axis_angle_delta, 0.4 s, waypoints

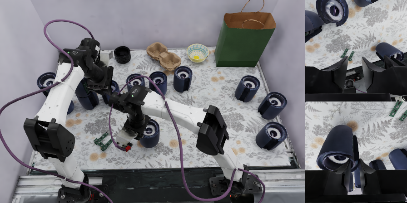R 226 57 139, -5 9 -100, 45 89 6, 18. L 348 186 224, 30 -24 -92, -27 -95 16, 34. Camera -178 11 952, 54 -1 -84, -6 -100 -3

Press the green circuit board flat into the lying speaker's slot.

right position: 0.0 -0.2 -2.6; rotation: -0.32 0.62 0.71 1.4; gripper: 0.0
left position: 0.0 0.0 0.0; gripper: 3.4
